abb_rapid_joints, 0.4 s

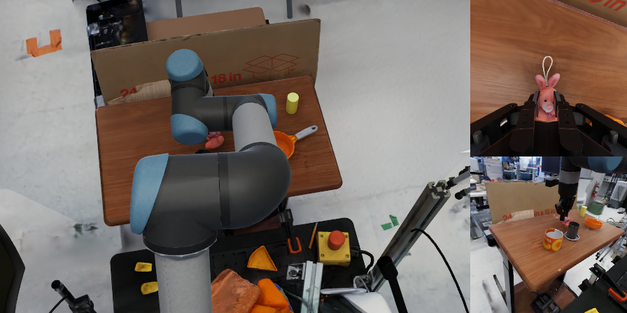R joints -184 -52 92 -134 -99 -21, 685 41 54, 5 -17 -98, 27 -95 18, 20. Camera -124 81 1364, 48 -6 -88, -13 -99 0
MoveAbsJ [-184.4,-51.6,91.6,-133.7,-99.5,-20.7], vmax, fine, tool0;
g_MoveTo 19.7;

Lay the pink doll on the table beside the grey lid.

MoveAbsJ [-184.5,-51.2,91.7,-134.2,-99.5,-20.8], vmax, fine, tool0;
g_MoveTo 0.1;
